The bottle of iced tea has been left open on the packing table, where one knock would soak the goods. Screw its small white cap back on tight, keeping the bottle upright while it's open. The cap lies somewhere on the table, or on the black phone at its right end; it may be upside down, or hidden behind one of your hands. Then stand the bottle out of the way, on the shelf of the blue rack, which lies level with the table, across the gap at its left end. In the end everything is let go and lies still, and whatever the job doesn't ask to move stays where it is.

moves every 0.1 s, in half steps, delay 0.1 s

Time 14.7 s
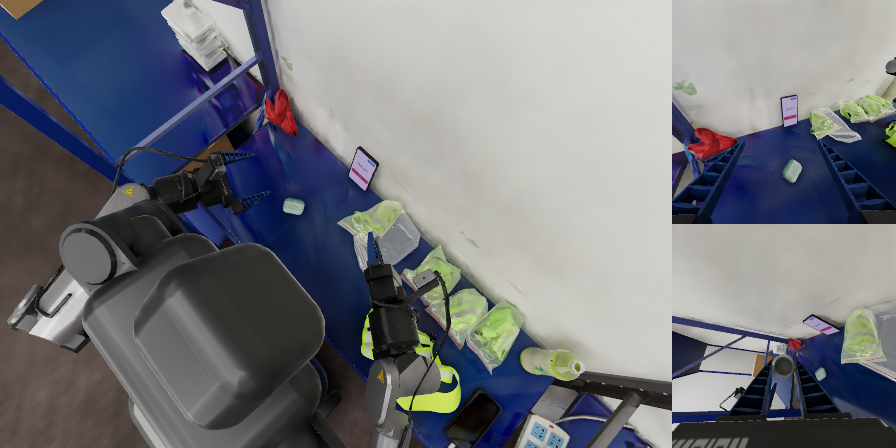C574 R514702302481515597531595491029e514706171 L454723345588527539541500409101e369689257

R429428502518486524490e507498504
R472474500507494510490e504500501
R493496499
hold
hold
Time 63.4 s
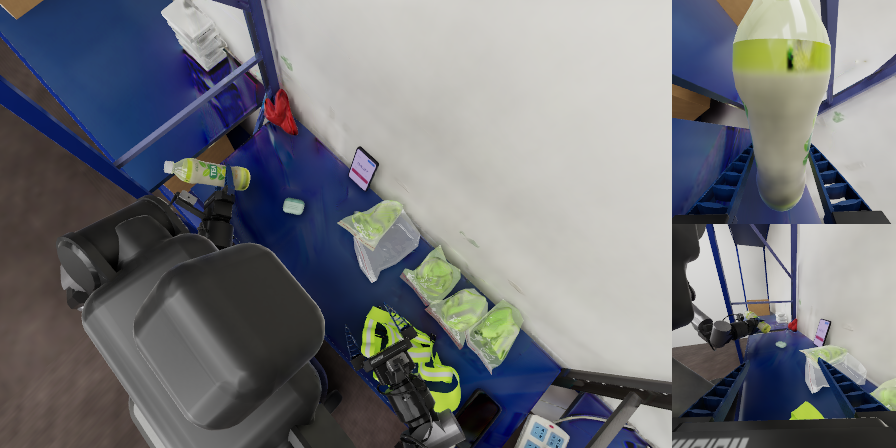C574 R516737262452504587588500548100e546675172 L420755362498505600556418505065e376704279

L483502525500496503490e507504485
L486502525501496501490e510506482
L480500522501494501490
L480502522500494503490
L486502525500494503490
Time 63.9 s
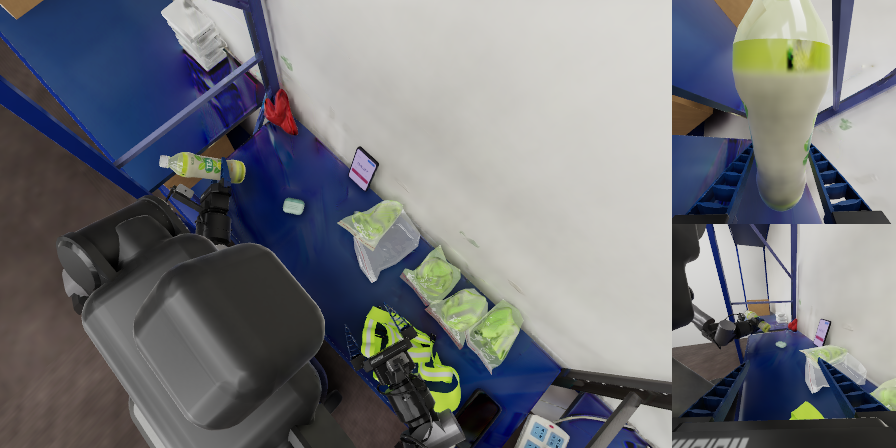C574 R516737262452504587588500548100e546675172 L416756368494505600557418508065e377705277

L491502520
L491502520500498500490
L487502521500496500490e506504497
L484500527501494501490e508506500
L484500527500494503490
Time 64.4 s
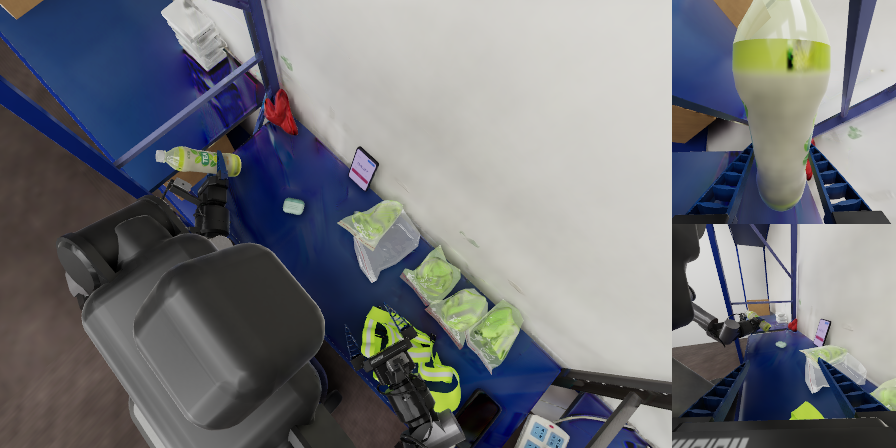C574 R516737262452504587588500548100e546675172 L412757373489506599557419511065e378706278

L486502525499496501490
L484500527500496500490
L484500527501496501490
L490500521
L490500521500498503490
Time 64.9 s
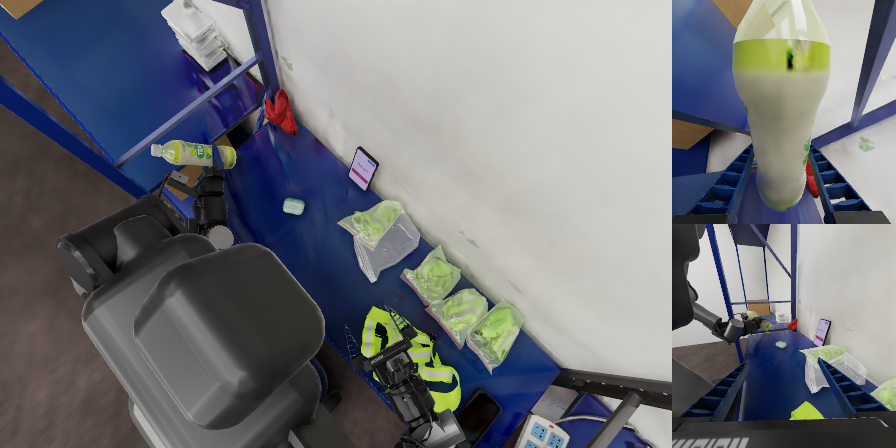C574 R516737262452504587588500548100e546675172 L408757379484506599557419514065e380707281

L487500524499496504490
L484500527500496506490
L484500527500496506490
L484500527500496506490
L486500528500496506490
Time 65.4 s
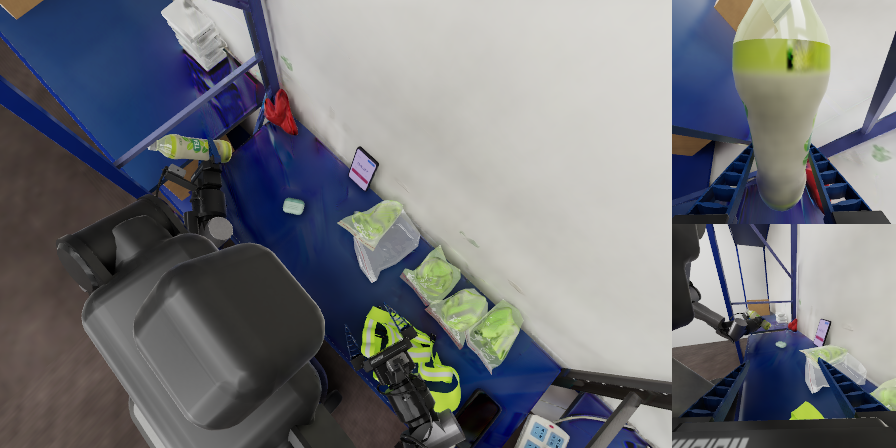C574 R516737262452504587587500548100e546675172 L404758384479506598559421517065e380708283

L484502527497498514490
L484500527494500520490
L483500528496502521490
L489498520497502514490
L489500520496502516490
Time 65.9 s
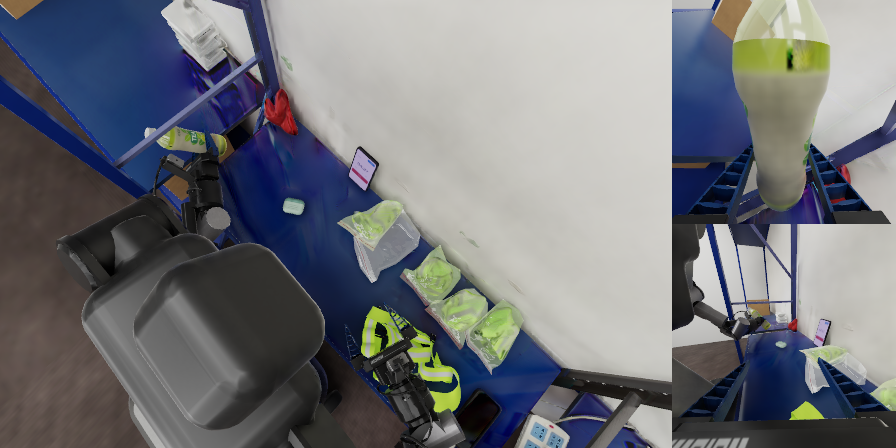C574 R516737262452504587587500548100e546675172 L400759389477507597569431521065e380708287

L486502523494502520490
L481500527494500523490
L489498520497500514490
L490498518497502514490
L484502521494502520490
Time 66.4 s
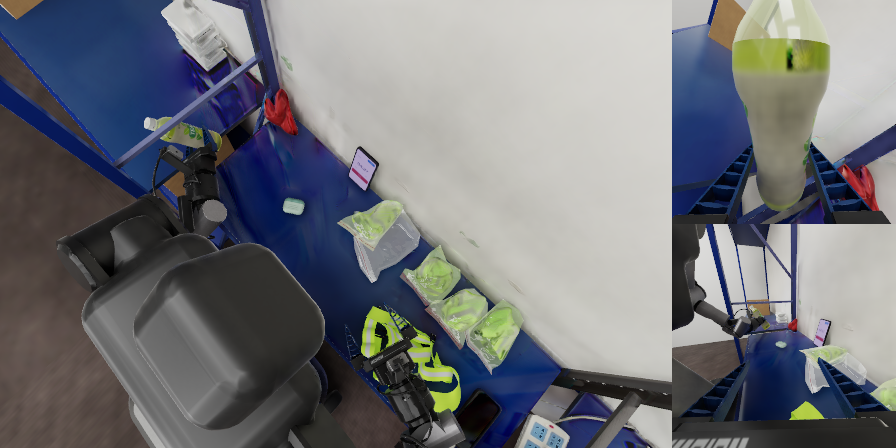C574 R516737262452504587587500548100e546675172 L396760394476508597578443524065e380707290

L480500528494500523490
L487498521497500514490
L489498520497502514490
L486502523494502520490
L481500527494502523490
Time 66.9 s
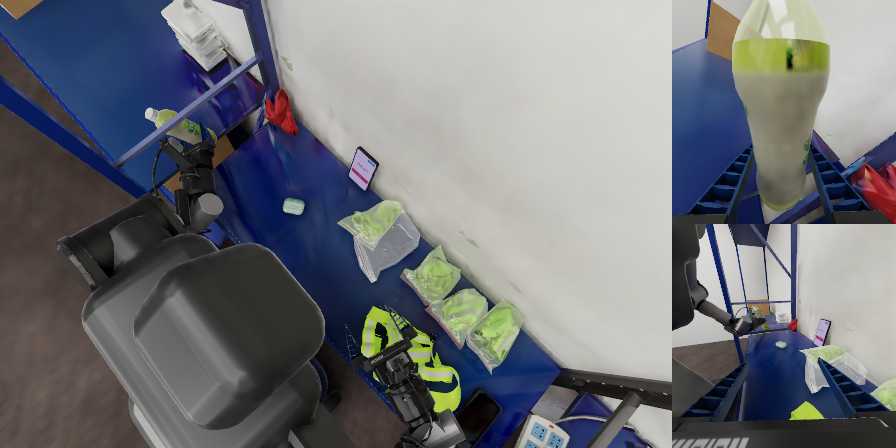C574 R516737262452504587587500548100e546675172 L392761398475509596586457526065e379707293

L489498520497502514490
L489498520497500514490
L486500523496500518490
L484498524497500517490
L486498523496502516490
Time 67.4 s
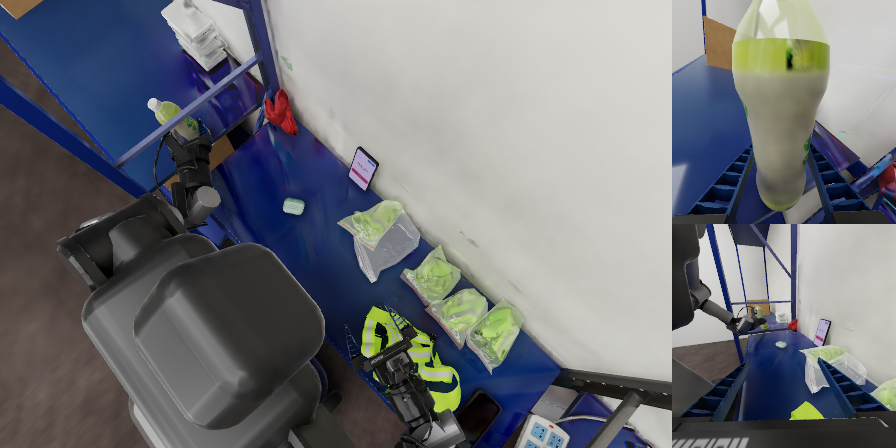C574 R516737262452504587587500548100e546675172 L388761402474509596592472528065e379706296

L494498514498502510490
L493496513498500510490
L491496514498500513490
L489498517498500513490
L489498517498502513490
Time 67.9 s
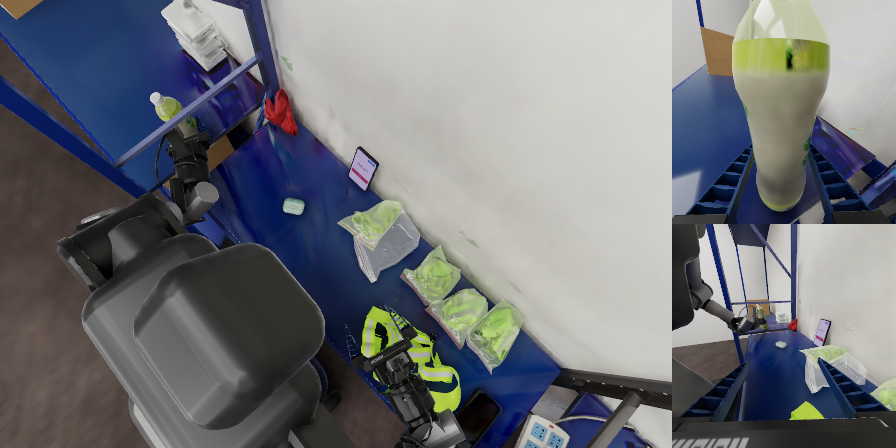C574 R516737262452504587587500548100e546675172 L386762405473510596594483529065e380706299

L493498515497502511490
L494496514497500511490
L498496510
L497498508500500503490
L494500508499502504490
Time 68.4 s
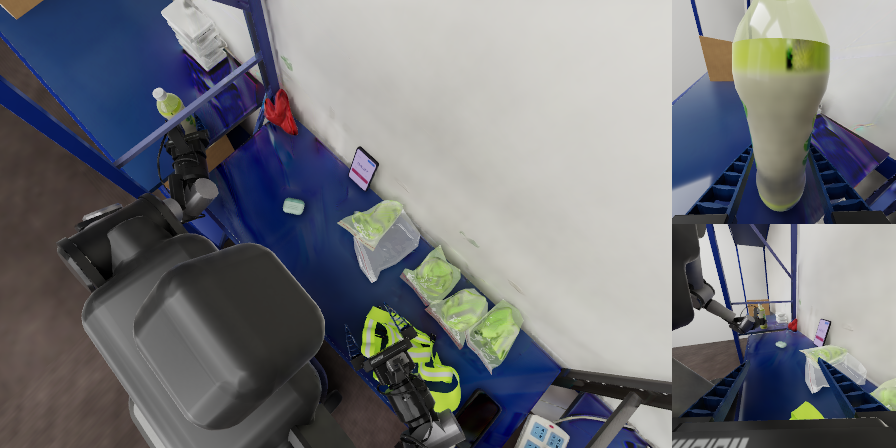C574 R516737262452504587587500548100e546675172 L384762407472510595595491529065e380706301

L493502510500502506490
L493502510500500506490
L496502510500500506490
L498500510499502504490
L497502508497502506490
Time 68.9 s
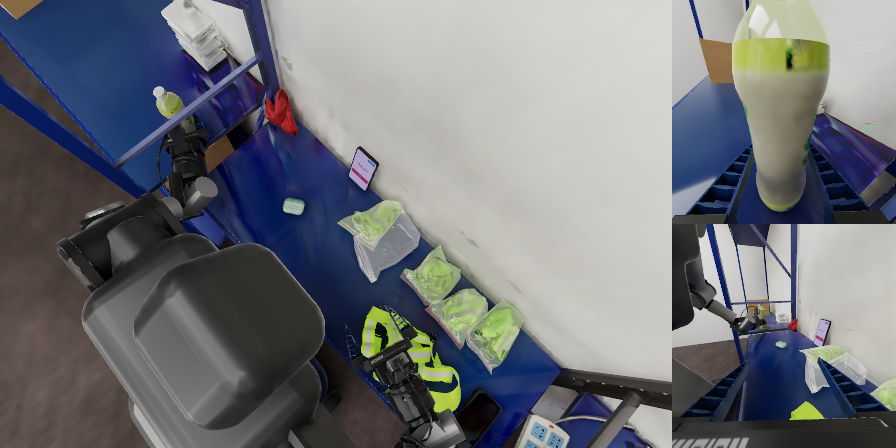C574 R516737262452504587587500548100e546675172 L383763409472510595596494529065e381706302

L496502510499502507490
L494504508
L494506508499500504490
L494506506497500506490
L496506504
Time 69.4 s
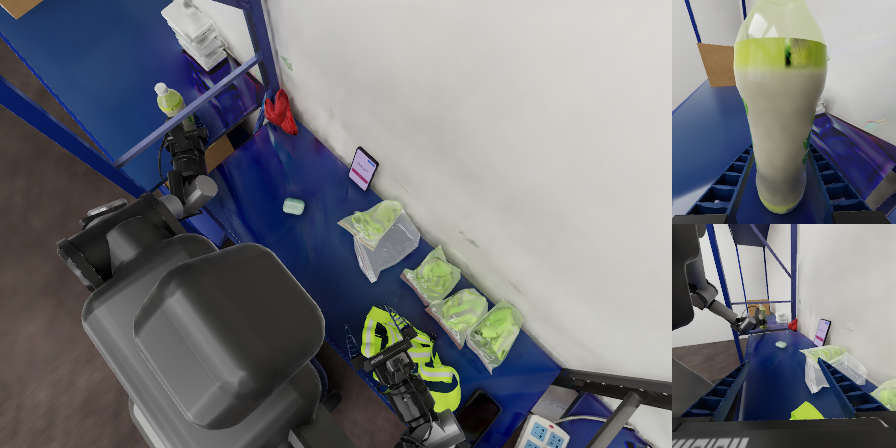C574 R516737262452504587587500548100e546675172 L382763411472509596596498528065e382707304

L496506501
L496506501
L497506500
L496506499
L496504499
L497504500
L497504500
L499504499
L497504497
L497504497
L499504499
L499504499
L499504499
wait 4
L499502499500500500536
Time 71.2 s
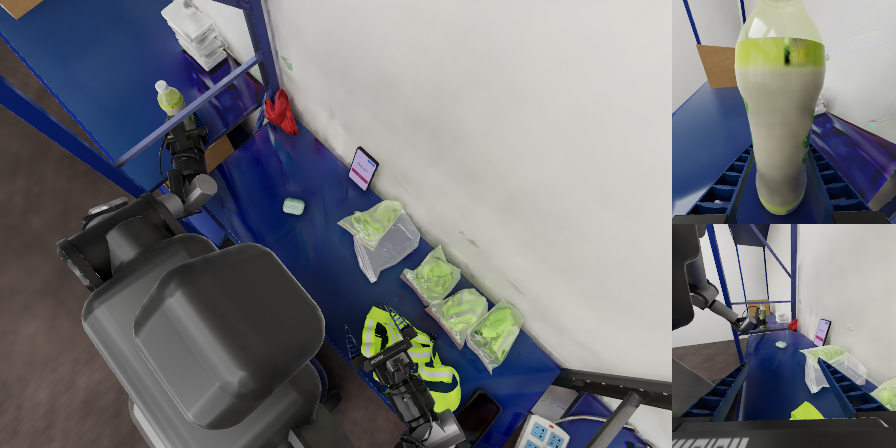C574 R516737262452504587587500548100e546675172 L382763411472509596596500528065e382706304

L499502499500500500536
L500502497500500500530
L504500499500500500510
hold
hold
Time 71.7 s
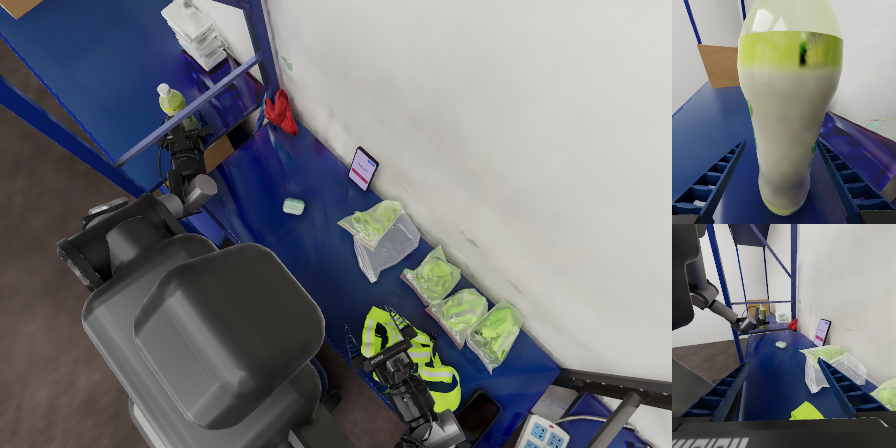C574 R516737262452504587587500548100e546675172 L381764411472509595596500529099e382706304

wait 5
L513500473501502501500e492500486
L535502410e478496455
L545506352e465492428
L532508365496500499500e471490436
L510506434e483494469
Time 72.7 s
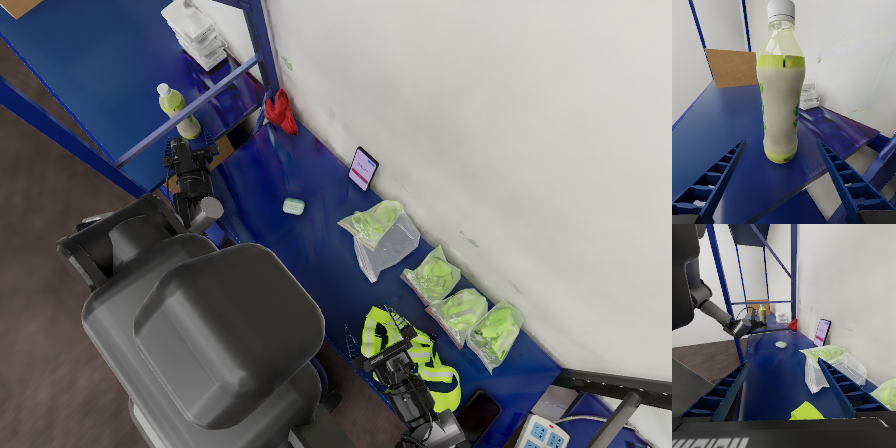C574 R516737262452504587587500548100e546675172 L388764392472508596596500528099e379706296

L500500486
hold
hold
hold
hold
